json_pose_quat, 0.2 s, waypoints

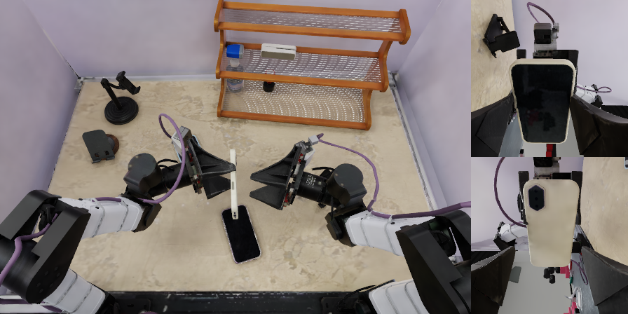R 259 -52 191, 36 93 -1, -2 0 -100, 92. L 288 8 186, 34 -94 -2, 3 -1 100, 76. Camera -2 -17 802, 48 2 -88, 0 -100 -2
{"right": {"position": [0.259, -0.052, 0.191], "rotation": [0.694, -0.697, 0.136, -0.120], "gripper": 0.092}, "left": {"position": [0.288, 0.008, 0.186], "rotation": [0.692, 0.701, 0.132, 0.111], "gripper": 0.076}}

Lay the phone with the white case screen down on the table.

{"right": {"rotation": [0.694, -0.697, 0.135, -0.121]}, "left": {"position": [0.287, 0.009, 0.188], "rotation": [0.693, 0.700, 0.130, 0.113], "gripper": 0.050}}
